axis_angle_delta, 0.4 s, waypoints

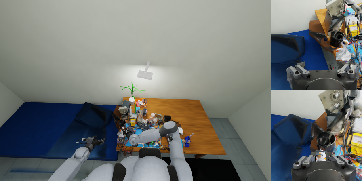R 470 184 159, 63 40 -66, 41 -90 -16, 26. L 337 406 246, 69 -16 -71, -23 -97 0, 90. Camera -48 72 1364, 69 -1 -72, 3 -100 3

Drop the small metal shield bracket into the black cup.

right position: 6.1 2.8 -1.4; rotation: 0.08 -0.64 -0.77 8.6; gripper: 2.3
left position: 0.0 0.0 0.0; rotation: 0.10 0.03 -0.99 0.1; gripper: 9.0
